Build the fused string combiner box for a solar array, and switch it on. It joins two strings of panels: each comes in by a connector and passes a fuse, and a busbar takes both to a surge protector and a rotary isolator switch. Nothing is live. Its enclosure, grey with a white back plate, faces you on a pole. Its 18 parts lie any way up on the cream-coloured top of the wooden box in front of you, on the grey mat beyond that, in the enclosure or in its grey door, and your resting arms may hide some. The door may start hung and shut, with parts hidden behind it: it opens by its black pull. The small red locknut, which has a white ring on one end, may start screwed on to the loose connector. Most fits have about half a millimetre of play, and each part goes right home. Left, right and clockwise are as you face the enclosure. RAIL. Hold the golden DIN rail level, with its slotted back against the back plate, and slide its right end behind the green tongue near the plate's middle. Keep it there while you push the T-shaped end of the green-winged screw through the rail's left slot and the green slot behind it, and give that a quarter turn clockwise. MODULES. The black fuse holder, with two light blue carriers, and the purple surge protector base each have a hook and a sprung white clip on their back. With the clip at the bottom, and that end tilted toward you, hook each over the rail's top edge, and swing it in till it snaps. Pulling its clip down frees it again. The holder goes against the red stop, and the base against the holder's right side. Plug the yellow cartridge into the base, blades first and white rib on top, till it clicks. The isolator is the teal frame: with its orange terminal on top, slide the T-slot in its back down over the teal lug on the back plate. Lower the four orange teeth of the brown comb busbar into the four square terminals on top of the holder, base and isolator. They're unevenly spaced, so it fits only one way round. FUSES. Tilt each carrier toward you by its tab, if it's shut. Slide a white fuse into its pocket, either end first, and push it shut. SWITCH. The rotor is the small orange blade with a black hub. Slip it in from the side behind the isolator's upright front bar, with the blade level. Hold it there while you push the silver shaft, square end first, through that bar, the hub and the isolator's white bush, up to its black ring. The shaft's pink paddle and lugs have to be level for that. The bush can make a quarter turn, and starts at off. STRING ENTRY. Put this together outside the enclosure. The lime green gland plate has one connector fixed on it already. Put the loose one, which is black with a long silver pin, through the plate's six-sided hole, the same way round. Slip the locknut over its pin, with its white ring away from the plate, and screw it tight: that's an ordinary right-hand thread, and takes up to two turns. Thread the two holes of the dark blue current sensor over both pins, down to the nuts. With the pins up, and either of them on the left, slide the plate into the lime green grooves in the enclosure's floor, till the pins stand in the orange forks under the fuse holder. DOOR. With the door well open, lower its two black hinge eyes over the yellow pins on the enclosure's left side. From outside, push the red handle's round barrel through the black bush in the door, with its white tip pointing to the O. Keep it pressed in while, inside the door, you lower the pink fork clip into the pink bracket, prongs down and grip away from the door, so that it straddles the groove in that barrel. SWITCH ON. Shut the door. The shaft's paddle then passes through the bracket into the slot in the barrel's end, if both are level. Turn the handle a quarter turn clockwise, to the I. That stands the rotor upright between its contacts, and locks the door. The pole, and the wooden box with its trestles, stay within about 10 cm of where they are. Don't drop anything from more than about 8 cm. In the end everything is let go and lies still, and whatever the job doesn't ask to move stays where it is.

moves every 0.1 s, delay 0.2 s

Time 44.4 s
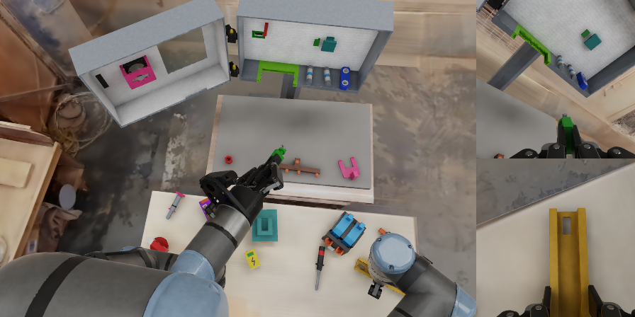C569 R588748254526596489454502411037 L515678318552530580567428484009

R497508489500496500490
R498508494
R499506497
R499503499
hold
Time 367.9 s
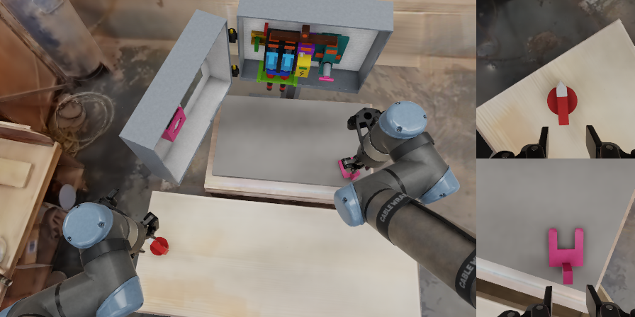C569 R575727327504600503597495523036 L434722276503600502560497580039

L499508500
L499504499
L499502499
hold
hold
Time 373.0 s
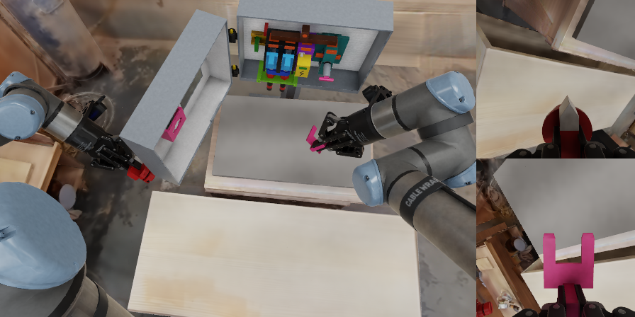C569 R538692331438578504564553445013 L428702322566567467575440529017

R440437505489533532490 L511420543514509445490
R441439504488533532490 L513421539514506446490
R441440504489533532490 L514422536513505448490
R440440504487533532490 L522436524511503457490
R438440503486532533490 L530450513508502467490
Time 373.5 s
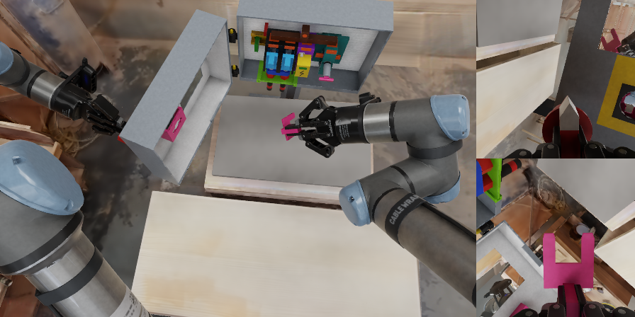C569 R519673333420556522520560422013 L430679337588527462533406509017

R434441498483528536490 L531467503505501478490
R430443494480524539490 L531480496503501487490
R425447486476516542490 L523489495502501493490
R421451480473508545490 L515494496501501497490
R421458480474502543490 L509495497
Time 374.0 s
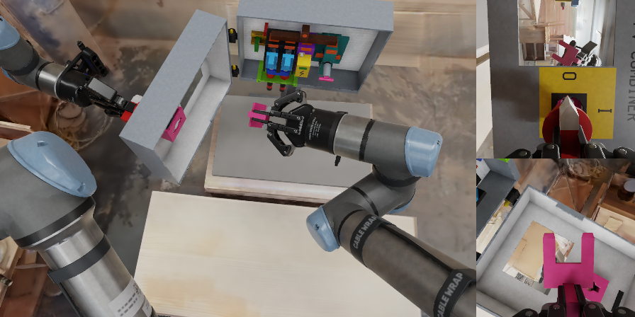C569 R500656333415532542475545414013 L437666341592501461501400500017

R422464482476499540490 L505495498
R429475491482498530490 L503496498
R436483500488498520490 L502496498
R449490506493498512490 L501497498
R461494508496499506490 L501498499
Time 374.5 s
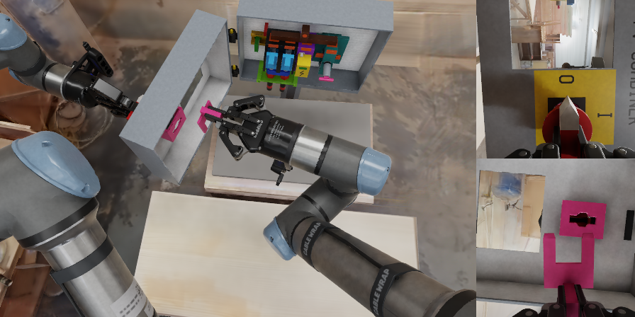C569 R477644328409506541459508409013 L440665341592500461499400500017

R474496507498499503490
R484498505
R491498503
R495499501
R497499500
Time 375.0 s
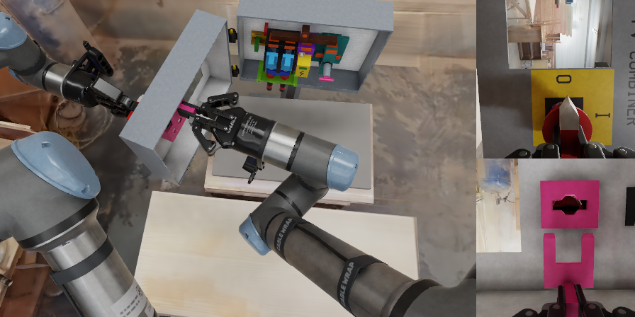C569 R466643330408501540460500408013 L441664340592500461500400499017

hold
hold
hold
hold
hold
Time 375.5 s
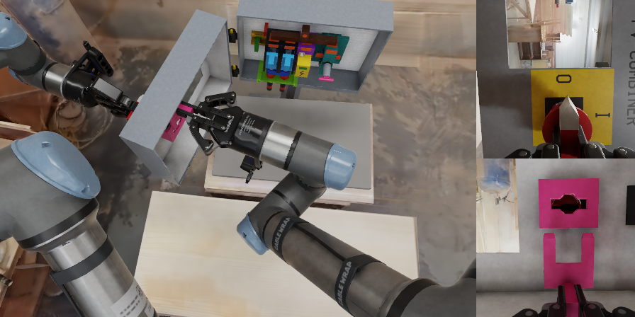C569 R465642330408501539461500408013 L441664340592500461500400500017

hold
R499500501
R497500502
R492500504
R487500506
R482501508500501500490
R478501509
R479501509
R481501508
R485501506
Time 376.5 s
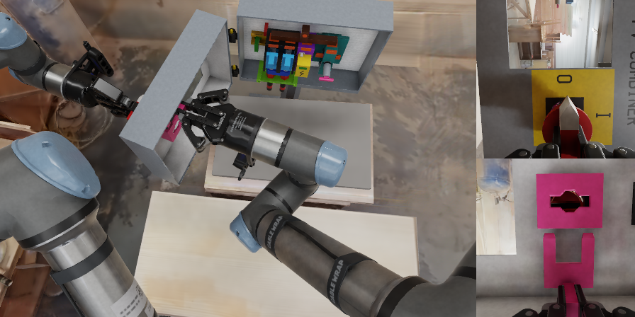C569 R461642332408501540460500408013 L441665340592500461500400500017

R489501505
R492500504
R494500503
R495500502
R496501502
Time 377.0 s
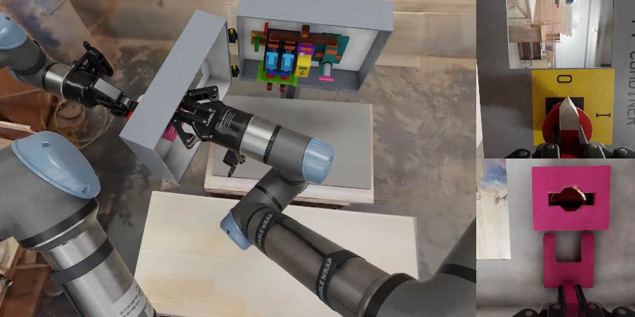C569 R457642334408501540460500408013 L440665340592500461500400500017

R497501501
hold
hold
hold
L501500499
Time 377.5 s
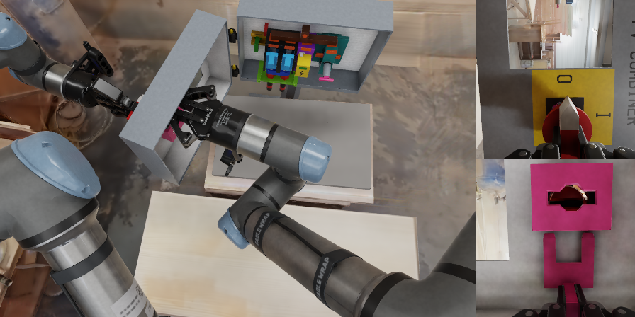C569 R456642334408501540460500408013 L441665340592500461500400500017

L501500498
L502500497499501501490
L502499497
L503498498
L503498498
L503498498
L503499498
L503499498
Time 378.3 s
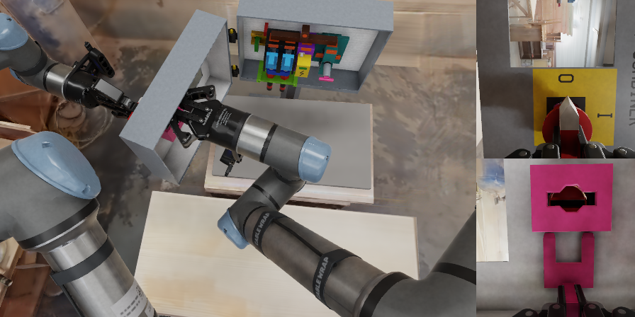C569 R455642334408501540460500408013 L441665340592500460500400501017

L503499498
L503499498
L503498498
L503498499
L503498499
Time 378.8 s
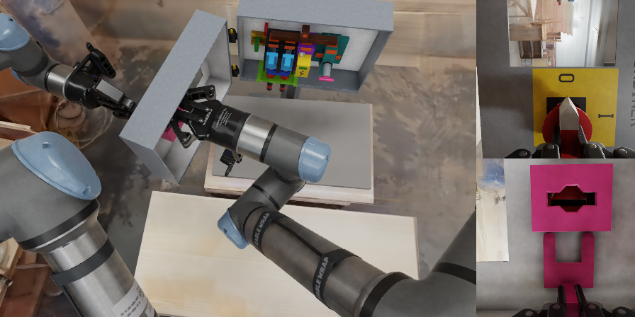C569 R455642334408501540460500408013 L442665339592500460500400501017

L503499499
L504499498
L504499498
L504499498
L505499497
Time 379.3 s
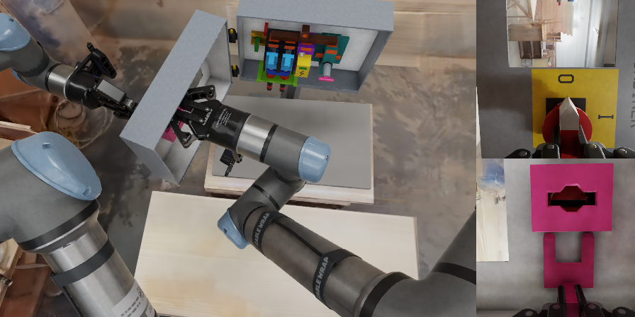C569 R455642334408501540460500408013 L442665339592500460500400501017

L500500500
L500500500
hold
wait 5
L499500500
L498500500
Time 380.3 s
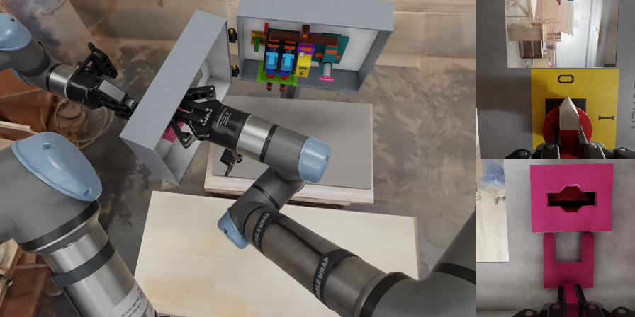C569 R455643334408501540460500408013 L443665339592500460500400500017

L498500499
L498500499
L498500499
L498500499
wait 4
L500500499
L501500499
L502500499
L502500498
L502500498
L503499498
L503499498
L504499499
L504499498
L504499498
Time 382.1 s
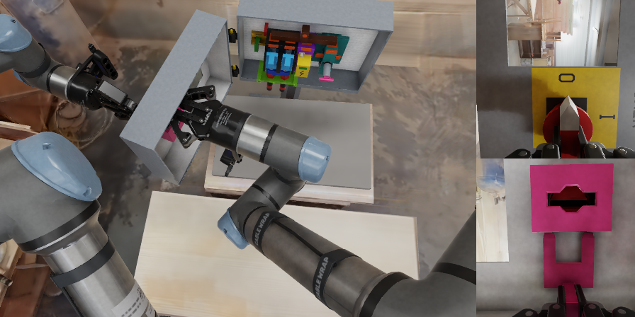C569 R455643334408501540460500408013 L443665339592500460500400501017

L504499498
L504499498
L504499498
L504499498
L505499498
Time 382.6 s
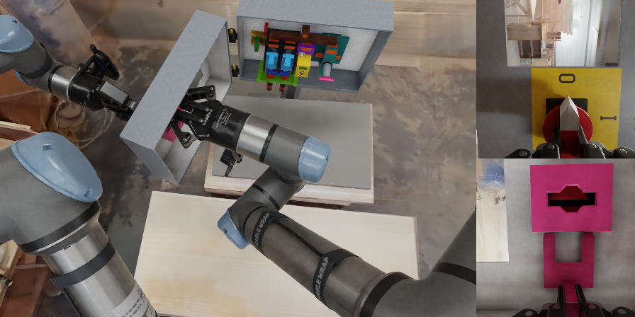C569 R455643334408501540460500408013 L444665338592500460500400501017

L505499498
L505499498
L505499498
L504499498
L504499498
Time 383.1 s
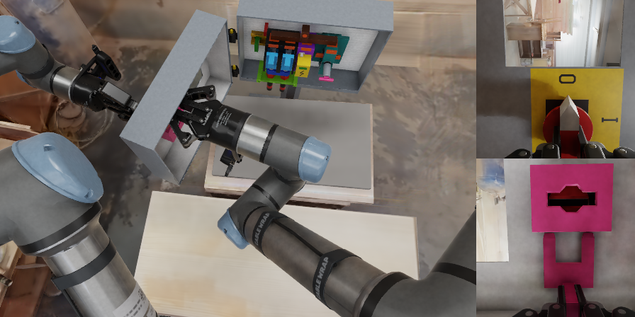C569 R455643334408501540460500408013 L445665338592500460500400501017

L504499498
L505499498
L505499498
L505499498
L505499498
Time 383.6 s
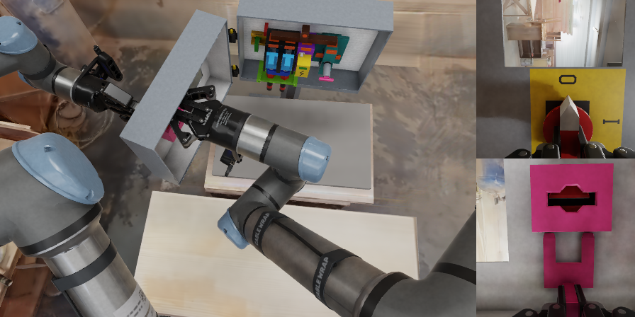C569 R455643334408501540460500408013 L446665337592500460500400501017

L500500500
hold
hold
hold
hold
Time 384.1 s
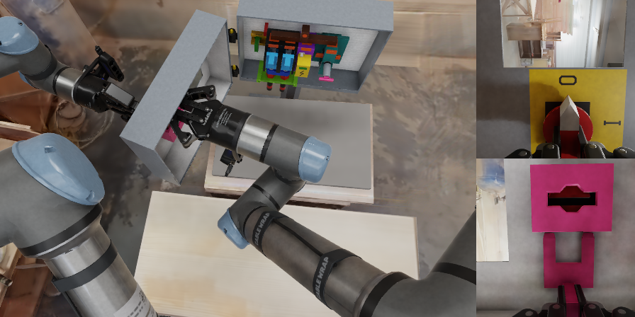C569 R456642334408501540460500408013 L447665337592500460500400501017

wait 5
L500499500
hold
L501499500
L502499499
L502499499
L503499499
L503499499
L504499498
L504499498
L505499498
L505499498
L505499498
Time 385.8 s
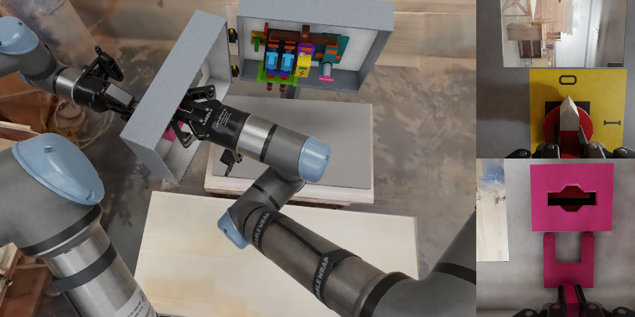C569 R455642334408501540460500408013 L447665337592500460500400501017

L505499498
L505499498
L505499498
L505499498
L504499498
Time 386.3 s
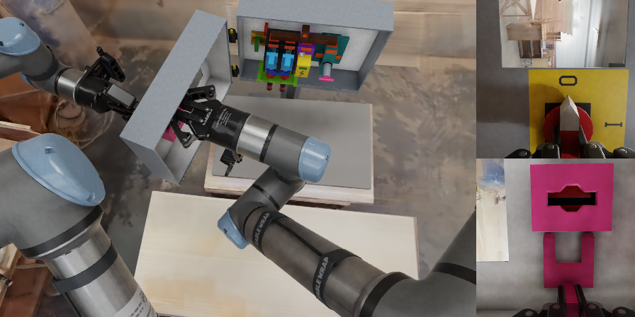C569 R455643334408501540460500408013 L448665336592500460500400501017

L504499498
L503499498
L503499498
L503499498
L503499498
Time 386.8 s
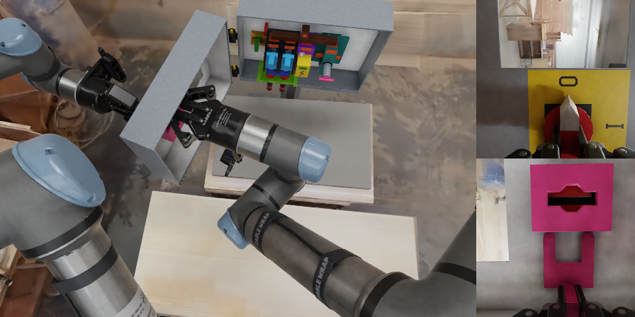C569 R455643334408501540460500408013 L449665336592500460500400501017

L500500500
hold
L499500501
hold
hold
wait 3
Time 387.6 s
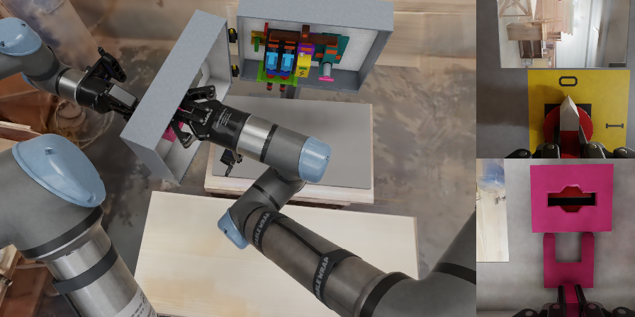C569 R456643334408501540460500408013 L449665336592500460500400500017

L501500500500500500514
L500500500
hold
hold
hold
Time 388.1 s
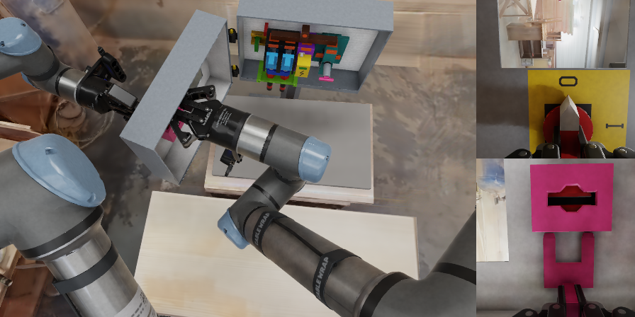C569 R455642334408501540460500408013 L449665336592500460500400500018

L500500500500500500490
L500500500500500500490
L501500500500500500490
hold
L502499499
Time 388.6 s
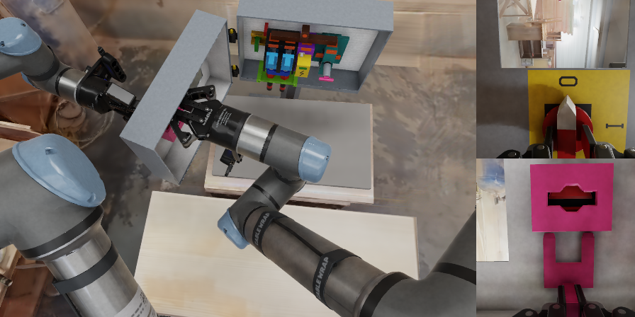C569 R455642334408501540460500408013 L449665336592500460500400500028

L503499499
L503499499
L503499498
L503499498
L503499498
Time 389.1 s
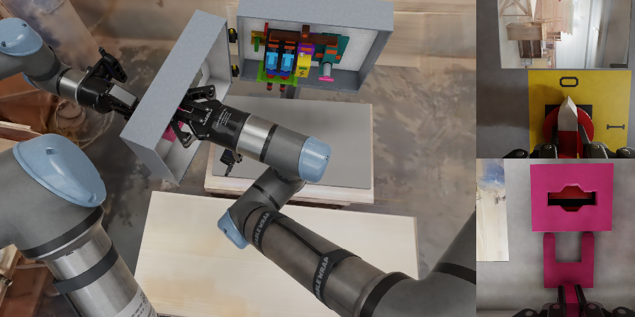C569 R455642334408501540460500408013 L449665336592500460500400501021

L504499498
L504498498
L504498499
L504498499
L503498499
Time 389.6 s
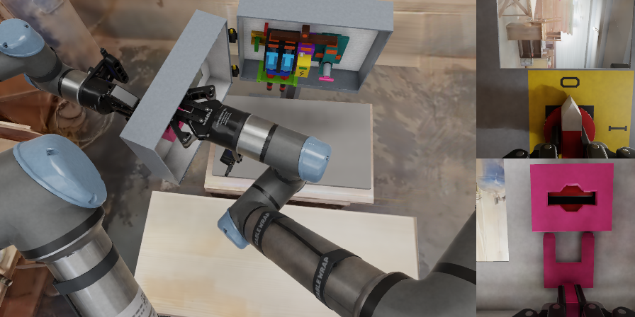C569 R455642334408501540460500408013 L450665336592500460500400501021

L503499499
L500500500
hold
L499500500
L498499501
L497499501
L497499501
L498500501
L498500500
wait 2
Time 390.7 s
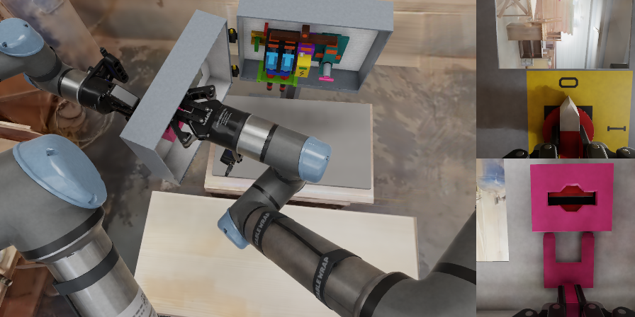C569 R456642334408501540460500408013 L450665336592500460500400500021

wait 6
L501500500
hold
L502500500
L502500499
L502500499
L502500499
L502499499
L502499499
L502499499
L502499500
L502499500
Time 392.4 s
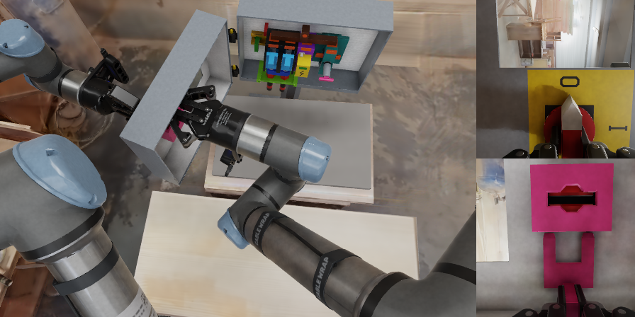C569 R455642334408501540460500408013 L450665335592500460500400500021

L502499500
L502499499
L503499499
L503500499
L500500500
hold
L499500500
L498500501
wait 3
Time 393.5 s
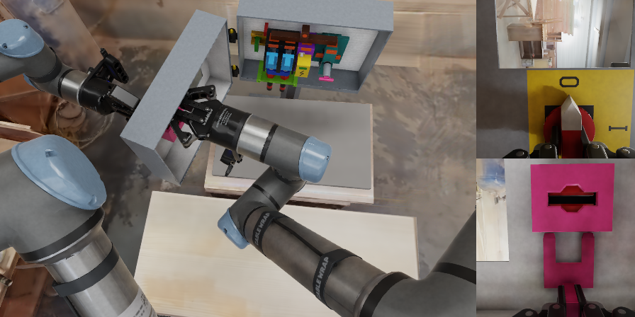C569 R456642334408501540460500408013 L450665335592501460501400500021

hold
hold
hold
hold
hold
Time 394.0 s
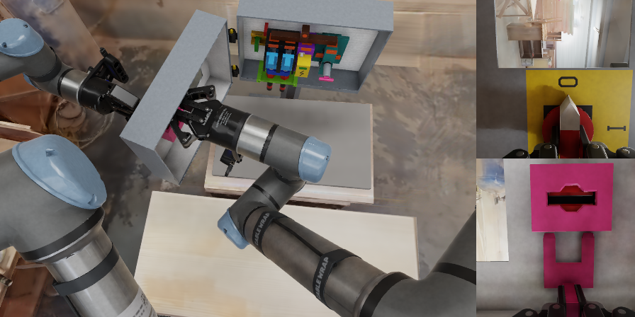C569 R455642334408501540460500408013 L450665336592500460500400500021

hold
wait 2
L500499500500500500479
L500499500500500500479
L500499500500500500479
hold
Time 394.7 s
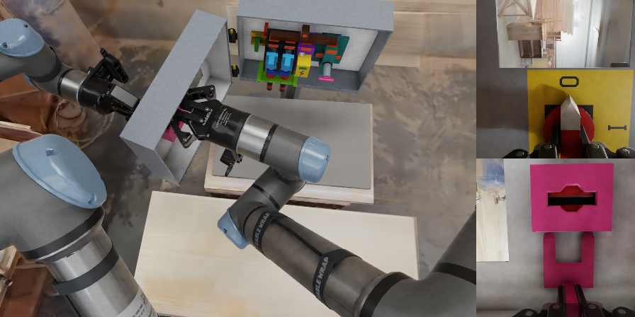C569 R455642334408501540460500408013 L450665336592500460500400501021

L501500500501500500483
L501500500501500500483
R502500499 L501500500501500500483
R503500498
R505501498500501499490
R507502497500501498490
R506502498
R504503498
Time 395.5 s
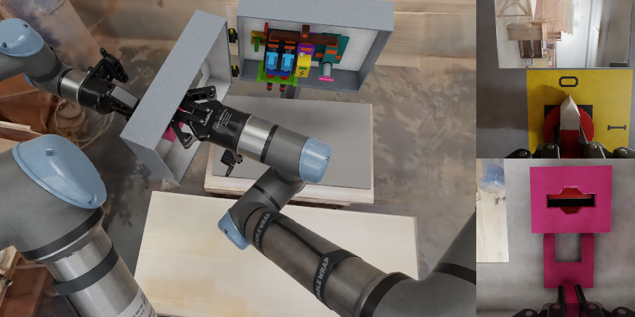C569 R456643334409502540460500409013 L450665336592500460500400500017

R503503499
R502503499
R501503500
R501503500
R500505500
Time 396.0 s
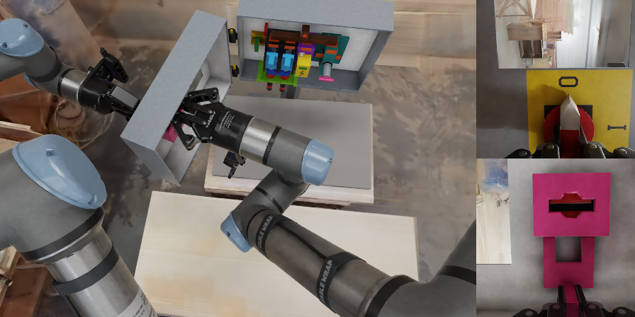C569 R457644333409503541459501409013 L450665335592501460500400500017

R500508500
R500510500
R500510500
R500510500
R500510500
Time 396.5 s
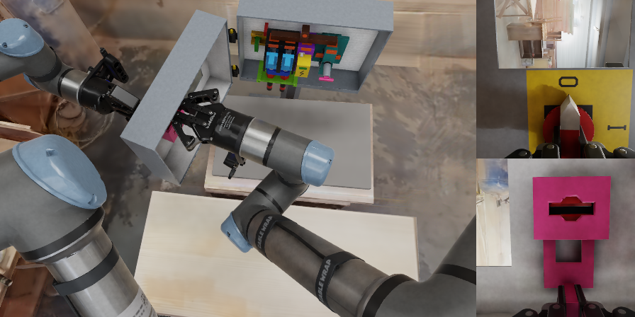C569 R457644333409503541459501409013 L450665335592501460500400500017

R500510500 L499500500499499500514
R500508500
R500507500
R500506500
R500506500
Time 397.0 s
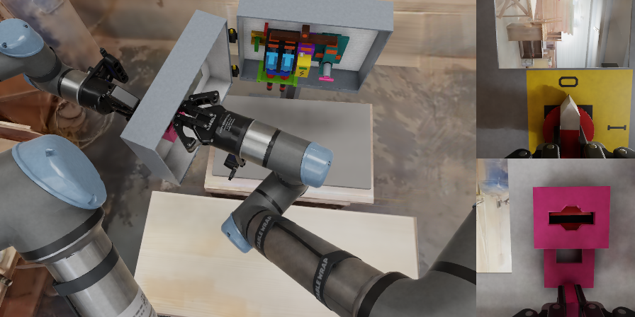C569 R457647333409503541459501409013 L450665335592500460500400500018

R500505500 L499499500500500500490
R500506500 L499499500500500500490
R500507500 L499499500500500500490
R500509500 L499499501
R501509500
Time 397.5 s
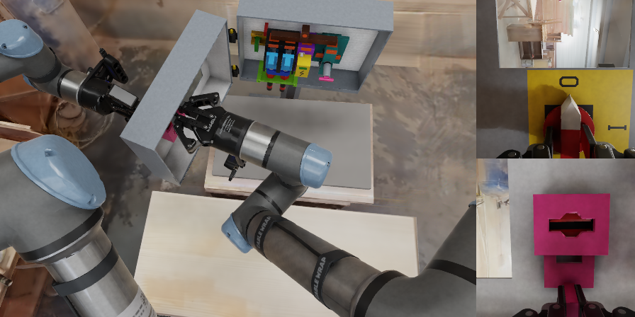C569 R457648333409503541459501409013 L450665336592500460500400500028

R501508500 L499500501
R501508500
R501507500 L499501500
R500507500 L499501500
R500506500
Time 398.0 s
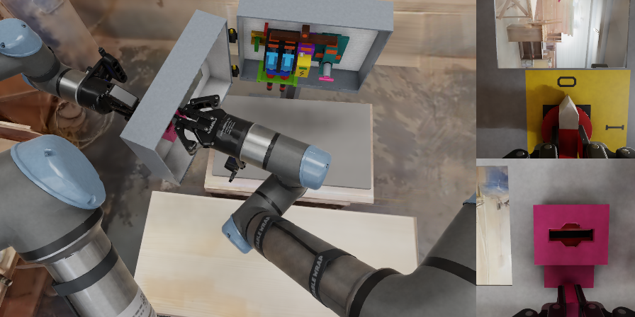C569 R457650333409503541459501409013 L450664336592500461501400500021

R500506500
R500505500
R501505500
R501505500
R501505500
